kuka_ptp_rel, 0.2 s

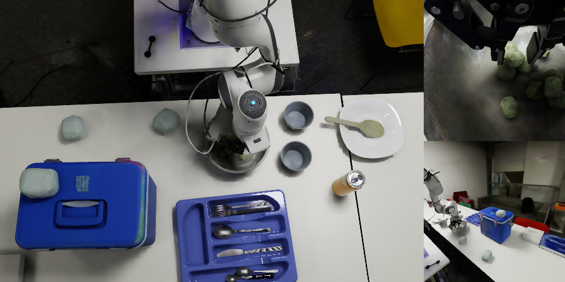R joints 2 19 9 -145 -11 165 -48, 440 99 36, 0 0 -100, 94 -35 0, 35. Camera 789 0 1248, -28 0 -96, 1 100 -1

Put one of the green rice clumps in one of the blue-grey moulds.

PTP_REL {A1 0.14, A2 -0.14, A3 -0.09, A4 -0.08, A5 0.06, A6 -0.10, A7 0.35}
GRIP(23.8)
